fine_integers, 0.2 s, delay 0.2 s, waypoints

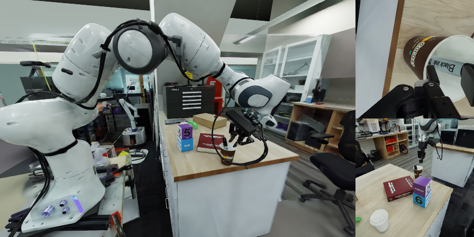R 685 -66 152, -10 40 -91, -1 92 40, 29. Camera 214 -476 455, 35 89 -28, 93 -37 -2
68501,-6607,15211,410,-29839,-6229,2914

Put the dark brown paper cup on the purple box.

70026,-7251,14731,1549,-30478,-5958,3036
